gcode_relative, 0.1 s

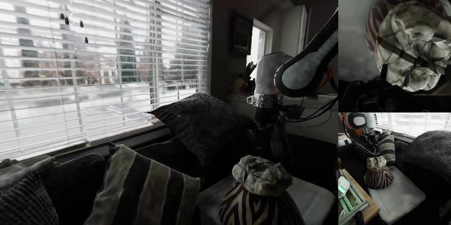R 350 46 453, 0 -1 -100, 1 100 -1, 84. Camera 212 701 732, 67 -71 -21, -73 -68 -3

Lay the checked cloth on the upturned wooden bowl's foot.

G91 G1 X-0.1 Y0.1 Z18.6 A0.0 B0.0 C0.0 S87.8
